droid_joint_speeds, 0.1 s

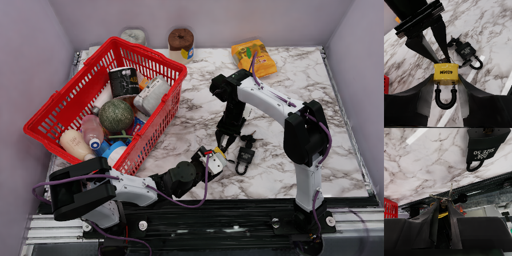R joints 34 117 99 -83 -13 62, 232 -58 100, -30 7 -95, -46 -88 8, 17. L joints -71 84 21 52 -22 12, 192 -26 107, 65 -74 -19, -76 -60 -27, 44. Camera -162 56 938, 49 -1 -87, -2 -100 0

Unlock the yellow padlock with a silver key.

[0.07, 0.18, -0.21, 0.39, -0.14, -0.14, 1.00, 0.00, 0.25, -0.25, 0.35, -0.14, -0.57, 1.00]
